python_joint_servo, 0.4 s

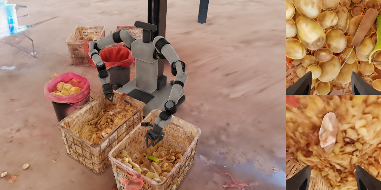R joints -45 54 -56 -128 -22 7 -83, 398 -55 322, -10 13 -99, 63 77 4, 56. L joints -57 54 -60 -53 -10 -22 -39, 591 430 299, 44 -11 -89, -89 12 -45, 48. Torso joints 13. Base. Camera 1459 1003 1364, -67 -48 -56, -59 81 0
right.servo_j([-0.794, 0.942, -0.984, -2.232, -0.387, 0.125, -1.454])
right.gripper.move(0.056)
left.servo_j([-0.992, 0.941, -1.056, -0.919, -0.172, -0.386, -0.675])
left.gripper.move(0.048)
torso.move(0.013)
base.move(0.000, 0.000, 0.000)

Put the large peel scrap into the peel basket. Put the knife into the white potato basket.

right.servo_j([-0.818, 0.944, -0.989, -2.236, -0.368, 0.128, -1.459])
right.gripper.move(0.057)
left.servo_j([-1.016, 0.960, -0.973, -0.945, -0.172, -0.396, -0.756])
left.gripper.move(0.050)
